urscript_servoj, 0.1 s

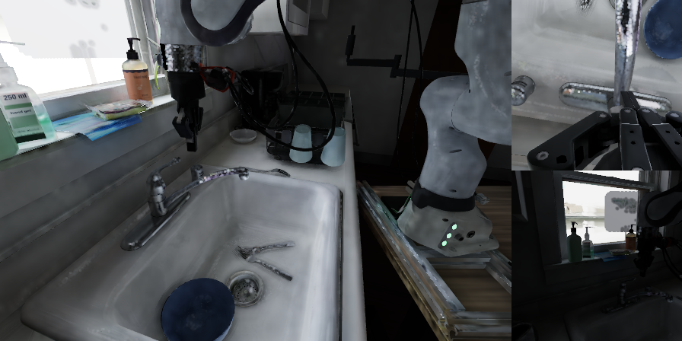R joints 6 11 -9 -109 2 124 3, 615 -27 213, 5 0 -100, 11 99 1, 1. Camera 457 510 433, 1 -88 -47, -100 -1 0
servoj([0.1019, 0.1951, -0.1581, -1.9083, 0.0425, 2.1567, 0.0445])
rq_move(253)

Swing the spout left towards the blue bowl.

servoj([0.0681, 0.0627, -0.1852, -2.1503, 0.0172, 2.2221, -0.0088])
rq_move(254)
